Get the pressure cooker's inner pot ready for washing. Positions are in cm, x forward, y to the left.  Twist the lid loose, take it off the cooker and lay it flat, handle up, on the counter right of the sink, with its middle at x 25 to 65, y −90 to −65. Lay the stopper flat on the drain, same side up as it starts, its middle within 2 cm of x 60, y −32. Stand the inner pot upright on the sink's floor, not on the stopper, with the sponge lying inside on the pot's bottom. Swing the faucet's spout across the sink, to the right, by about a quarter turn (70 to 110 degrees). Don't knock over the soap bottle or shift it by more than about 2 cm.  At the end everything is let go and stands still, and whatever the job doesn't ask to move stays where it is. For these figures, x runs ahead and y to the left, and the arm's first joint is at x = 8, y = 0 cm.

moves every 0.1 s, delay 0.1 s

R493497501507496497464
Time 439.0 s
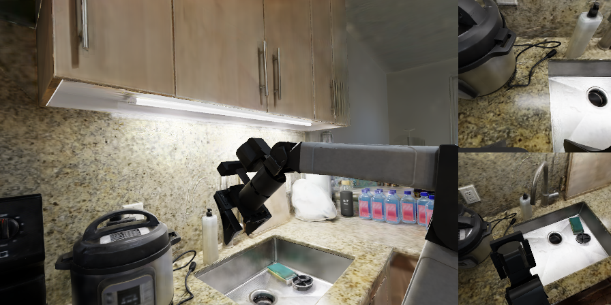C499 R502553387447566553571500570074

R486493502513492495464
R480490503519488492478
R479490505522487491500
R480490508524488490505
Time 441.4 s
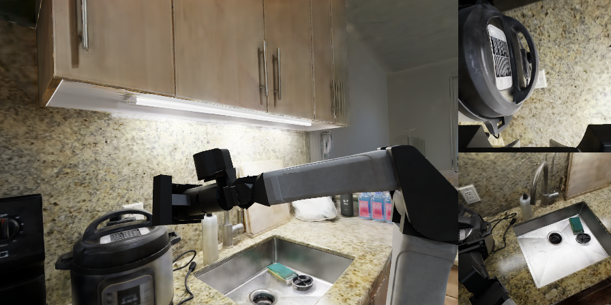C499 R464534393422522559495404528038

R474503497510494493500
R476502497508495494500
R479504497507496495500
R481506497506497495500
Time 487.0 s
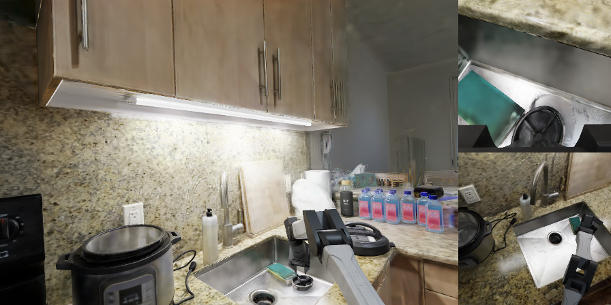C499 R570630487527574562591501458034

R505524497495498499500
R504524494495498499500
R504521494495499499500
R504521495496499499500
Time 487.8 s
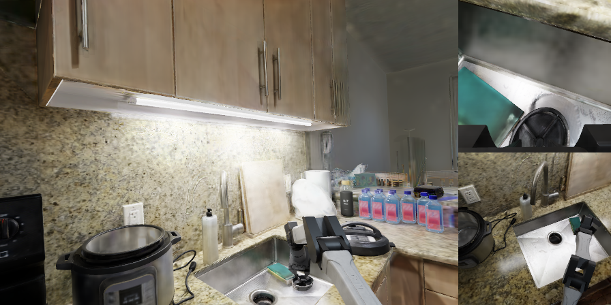C499 R571636488527575560591501458034

R504516499
R504515499
R504513499
R504513500
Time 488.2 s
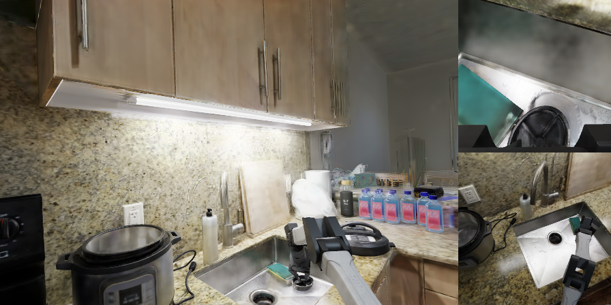C499 R571637487527575560591500458034

R504511500
R503506501
R502498503
R500495504
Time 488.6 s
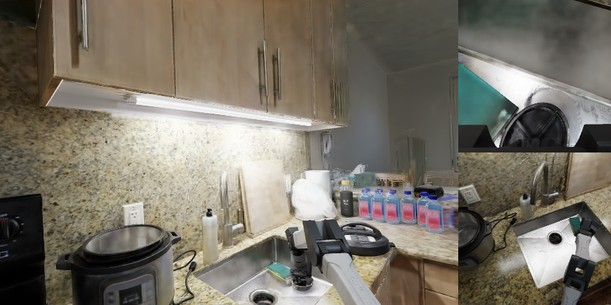C499 R572641486527577558591499459034

R500496503
R499496503
R499497503
R499497502
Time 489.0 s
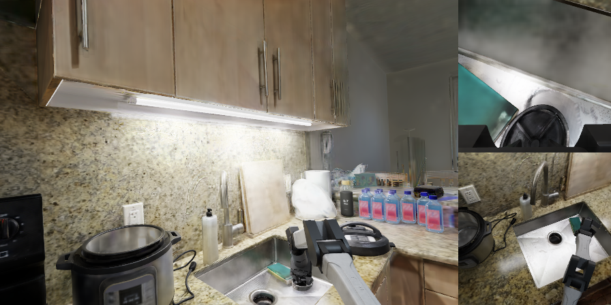C499 R572641487527576559591499459034

R499498501
hold
hold
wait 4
R499501499499500500466
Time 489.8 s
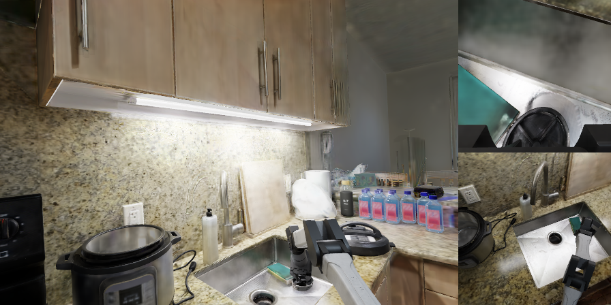C499 R572640487527576559591499459034

R499501499499500500466
R500501499499500500480
R500502498499500500488
R500502498499500500488
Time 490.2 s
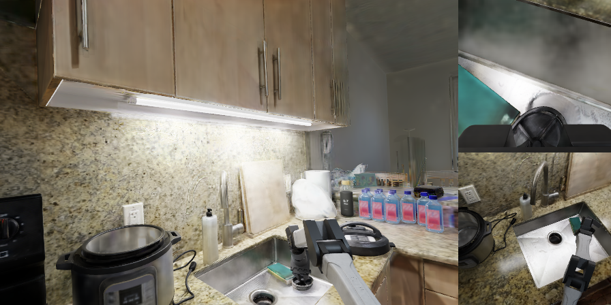C499 R572640488527575560591499459012

R500502498499500500488
R499484498
R499466498
R484455496499494500490
R470445495500488500490
R458445496502483500490
R446449498504479500490
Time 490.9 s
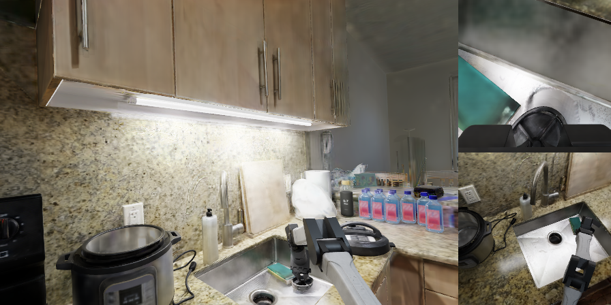C499 R569636485524578557593498464012

R445458500504479501490
R446467500505479501490
R450471501505479501490
R456470501506481500490
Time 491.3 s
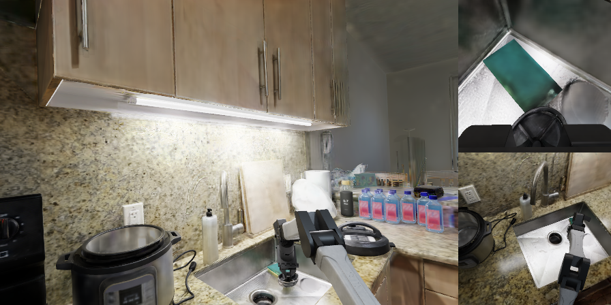C499 R554633482513580559598498482012

R452467503507479501490
R446468501507478502490
R447467502507479502490
R446471501507479502490
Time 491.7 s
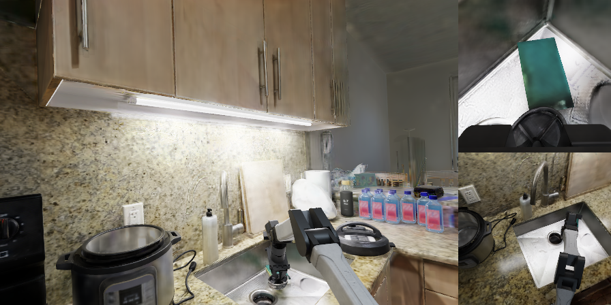C499 R542633480502580560600498500012

R449476500507479502490
R458477501507483502490
R473485503507488502490
R485490506507493502490
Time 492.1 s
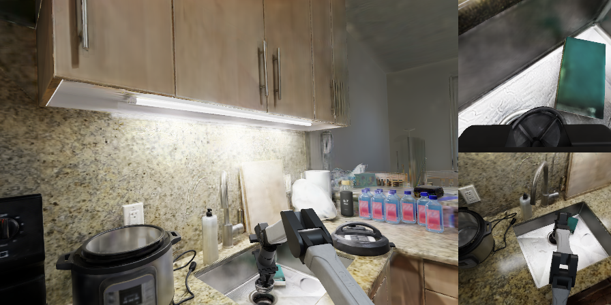C499 R529635478489580559598500518012

R493495507507496501490
R495496505506498501490
R496497504506498501490
R497497502505499501490
